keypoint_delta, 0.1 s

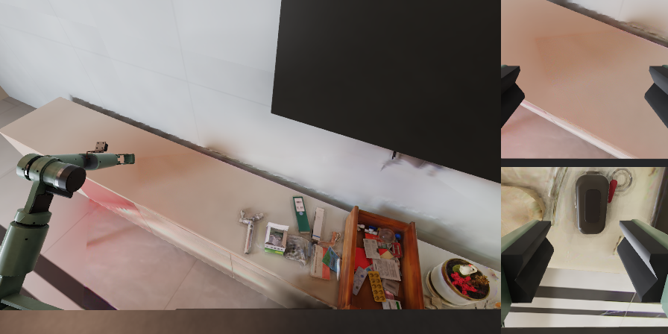R 797 910 50, 6 99 -12, 95 -9 -29, 43. L -442 609 564, 2 69 72, 100 -2 0, 75. Base. Camera 1000, 1 76 66, 100 -1 0

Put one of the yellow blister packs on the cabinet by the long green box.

R484466507487500507506503512 L500500500 B500500500
